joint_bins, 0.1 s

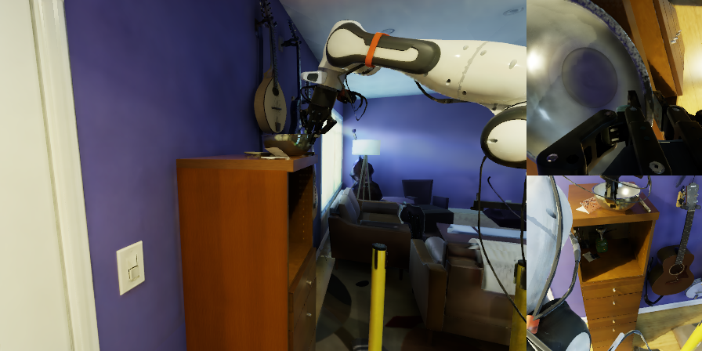R joints 40 11 -52 -61 13 89 -98, 631 -11 658, 37 1 -93, -93 -4 -37, 18. Camera 142 705 643, 70 -70 -12, -71 -70 -2

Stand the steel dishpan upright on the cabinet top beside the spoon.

128 127 128 128 128 128 127 118
